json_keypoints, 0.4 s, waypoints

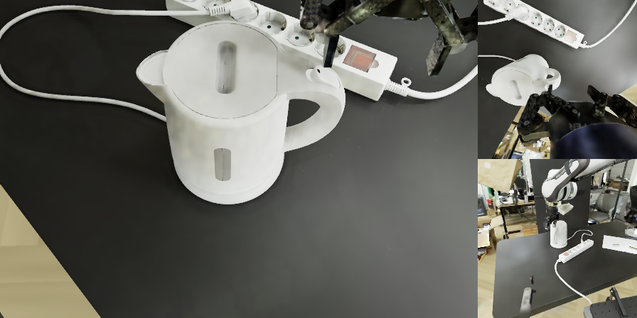R 665 272 184, 8 8 -99, -66 75 1, 89. Camera 940 382 539, -30 -32 -90, -73 68 0
{"arm": {"points": [654.4, 261.6, 303.6, 700.2, 230.7, 184.1, 629.0, 312.6, 184.8]}}

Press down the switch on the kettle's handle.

{"arm": {"points": [659.3, 262.1, 288.5, 706.5, 230.2, 169.8, 637.3, 314.0, 169.5]}}
